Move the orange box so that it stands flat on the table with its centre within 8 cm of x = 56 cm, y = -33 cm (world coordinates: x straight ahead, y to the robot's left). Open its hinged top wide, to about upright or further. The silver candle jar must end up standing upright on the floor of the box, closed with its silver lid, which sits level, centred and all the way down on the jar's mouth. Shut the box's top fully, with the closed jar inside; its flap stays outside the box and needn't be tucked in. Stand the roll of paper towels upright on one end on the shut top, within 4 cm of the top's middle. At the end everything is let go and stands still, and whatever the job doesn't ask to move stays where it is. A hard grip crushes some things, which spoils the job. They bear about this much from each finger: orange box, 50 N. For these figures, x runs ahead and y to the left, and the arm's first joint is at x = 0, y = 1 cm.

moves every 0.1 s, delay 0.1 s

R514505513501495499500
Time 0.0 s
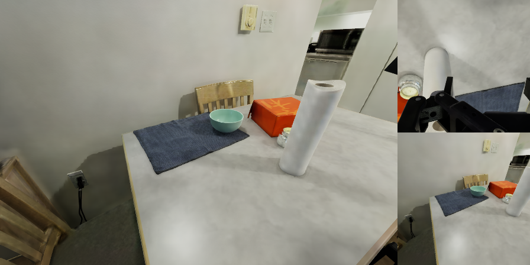C530 R579515315471595509414477455088e687423235

R529509526502490499500
R542513538503486499500
R550515546504484498500
R552516547504483498500
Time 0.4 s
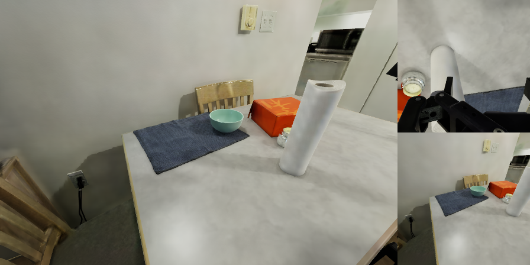C530 R586517321470595507418478447088e687423236

R551516547504482498500
R549516546504482498500
R549516546505482498500
R549516547505482498500
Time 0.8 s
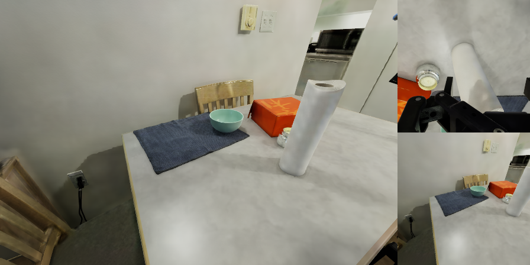C530 R601522334471595505428481434088e687422240

R549515548505481497500
R535509536503486498500
R520504525502492498500
R508500514502496498500
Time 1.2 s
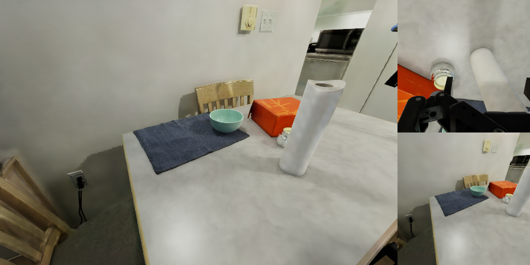C530 R614527345471595504438484423088e686420245

R503498509502497498500
R502498507502498498500
R502497506
R502498505
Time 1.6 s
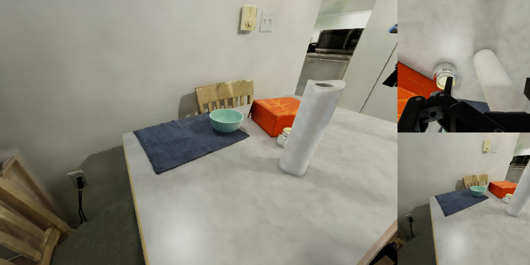C530 R615527346471596504440485421088e685419246

R501499504
R501500502
hold
hold
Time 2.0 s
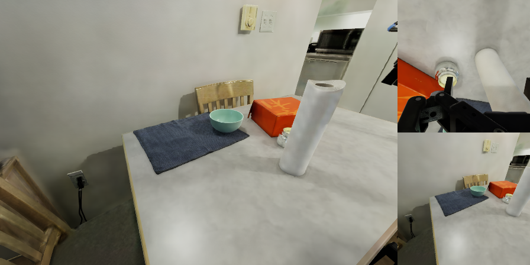C530 R615526347472596504440486421088e685419247

hold
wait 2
R502500502e498499501
R507502510501499496500e490496505
R514505521503497492500e477492511
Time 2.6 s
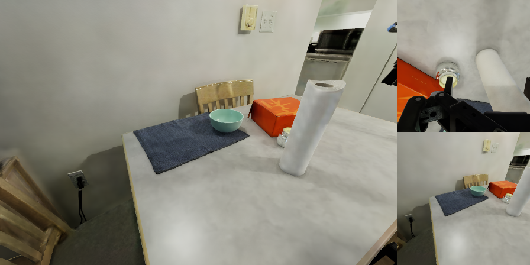C530 R616527348473596505440487421088e684419247

R522510534504495487500e463488521
R529517545503492482500e451486535
R533525554502489479500e443486551
R534535560499486478500e441489569
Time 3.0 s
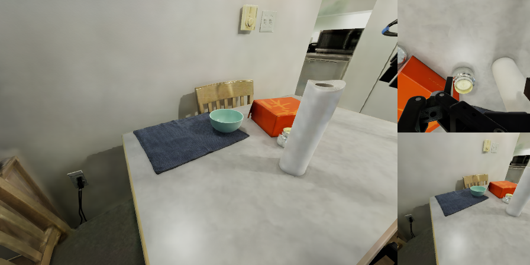C530 R623528356485599508444498417088e676417251

R532545564496483479500e445495585
R529556565493481482500e455504599
R523565564490479486500e470514610
R517572562489477492500e488524614
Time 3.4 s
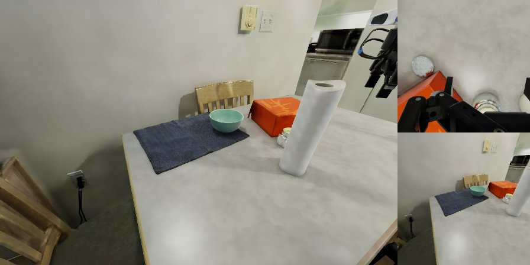C530 R634540372506600505459507409088e662415271

R510575560488477499500e506534613
R503574559489478505500e527543608
R497569561491479512500e547551600
R493559561495483517500e560556586
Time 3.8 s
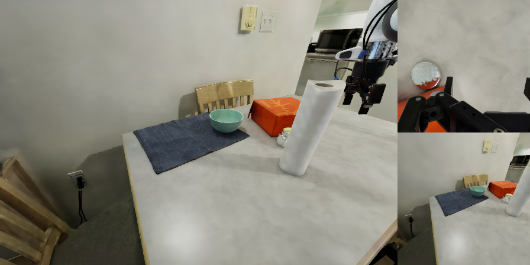C530 R640560386510599496482498402088e662422299

R490546561498486521500e567557569
R490532560501490522500e568556552
R492519558504493521500e564553538
R495510552505495518500e556547526
